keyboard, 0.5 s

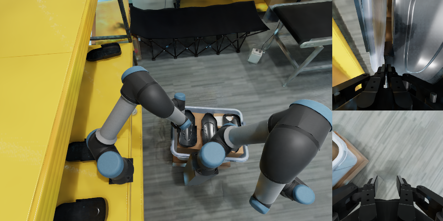R 616 1073 69, 20 97 17, 65 0 -76, 34. L 67 1184 468, -1 85 -52, 100 -1 -4, 3. Camera 1044, -2 88 48, 100 2 0

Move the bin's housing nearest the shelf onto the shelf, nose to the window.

L> a38 r97 w32 q7 x3
